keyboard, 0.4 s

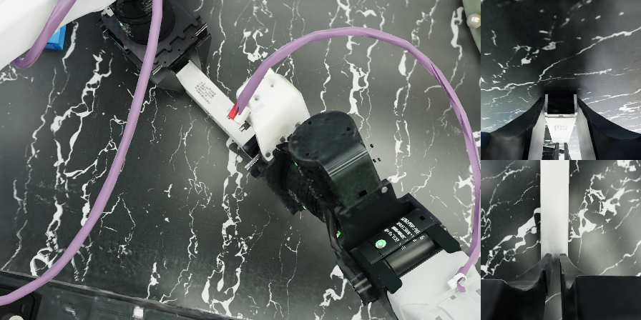R 38 724 104, -49 71 51, 72 -1 70, 11. L -67 753 208, 9 99 -13, 72 2 70, 28. Camera 767, 0 99 13, 100 0 0

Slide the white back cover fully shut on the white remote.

R> a1 r1 w2 x1 L> x4
